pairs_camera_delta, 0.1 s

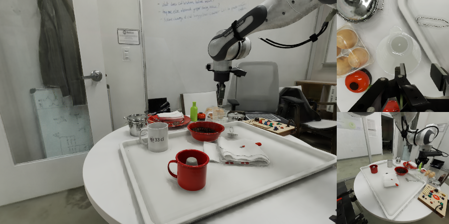R 268 -48 901, 4 95 32, -18 32 -93, 38. Camera 327, -2 -97 -26

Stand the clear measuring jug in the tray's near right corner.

position x=+3 y=+9 z=-4 rotation rx=+0.1 ry=+0.1 rz=-0.1 grip=-1
